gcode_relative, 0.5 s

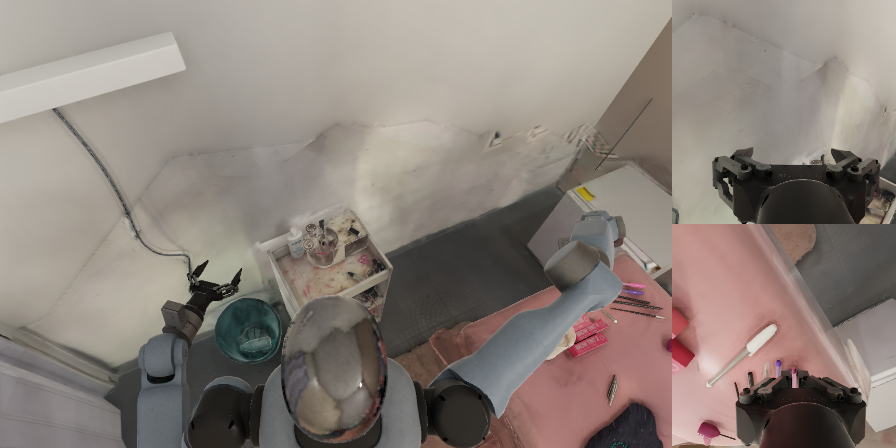R 412 -816 270, -8 -44 -89, 99 -17 -1, 7. L 418 317 427, 92 -28 -27, -28 -96 3, 103. Camera -101 -11 1398, 55 1 -83, -2 -100 -2

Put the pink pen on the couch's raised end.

T1 G91 G1 X-0.7 Y0.1 Z0.0 A-0.1 B-0.3 C-0.2 S22.2
